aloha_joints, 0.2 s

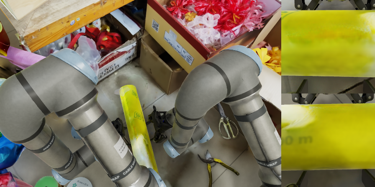R joints -59 -149 -126 21 126 -64, 401 49 15, -11 62 -77, 99 17 -1, 87. L joints -54 -140 -141 -8 56 122, 386 150 15, 11 -62 -78, -98 -17 0, 87. Camera 47 144 1088, 48 -6 -88, -7 -100 3
[-0.934, -2.449, -2.459, -0.146, 0.971, 2.132, 1.00, -1.035, -2.608, -2.202, 0.375, 2.203, -1.121, 1.00]

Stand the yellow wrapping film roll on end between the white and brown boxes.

[-0.951, -2.467, -2.462, -0.116, 0.965, 2.113, 1.00, -1.027, -2.618, -2.194, 0.382, 2.200, -1.110, 1.00]
